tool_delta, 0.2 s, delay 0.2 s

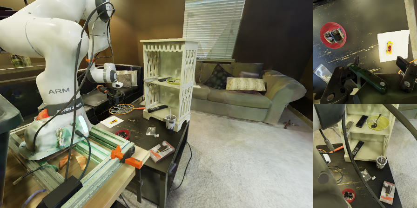R -367 442 963, -5 100 -2, -71 -2 71, 85. Camera 674, 0 41 91, 100 0 0

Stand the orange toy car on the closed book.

R485543553501497501500
